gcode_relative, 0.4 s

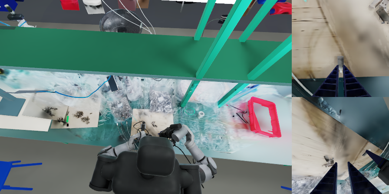R 309 -94 91, 11 38 -92, -68 70 22, 22. L 287 43 25, 34 1 -94, 5 -100 1, 11. Camera 7 21 1367, 45 2 -89, 9 -100 2

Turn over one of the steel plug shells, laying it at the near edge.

T1 G91 G1 X0.3 Y-0.1 Z0.0 A0.1 B0.0 C-0.2 S22.4
T2 G91 G1 X-0.3 Y-0.4 Z-4.1 A-0.1 B0.1 C0.1 S0.0
